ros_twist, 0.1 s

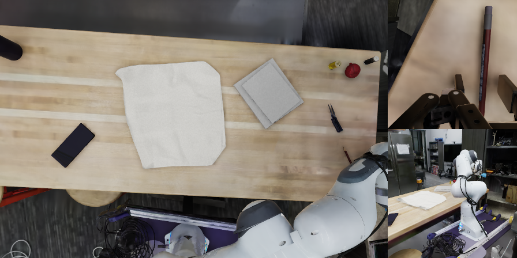R 381 -606 17, -2 -1 -100, -54 84 1, 42. Camera 456 54 939, 0 -3 -100, 12 -99 3

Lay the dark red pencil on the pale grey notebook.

twist: {linear: {x: -0.003, y: 0.001, z: -0.024}, angular: {x: -0.02, y: -0.01, z: 0.00}}
gripper: {position: 0.041}
